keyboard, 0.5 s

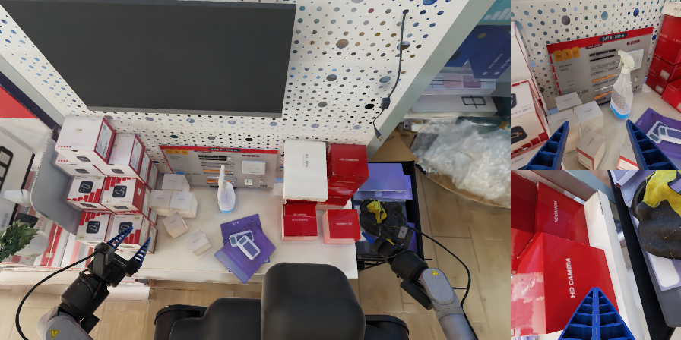R 404 1131 238, -45 57 69, 67 73 -17, 0. L -336 880 183, 46 26 85, 88 -1 -47, 59. Camera 1200, 0 91 41, 100 0 0

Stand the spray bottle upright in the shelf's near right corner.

R> d2 r52 w3 i5 e1 l3
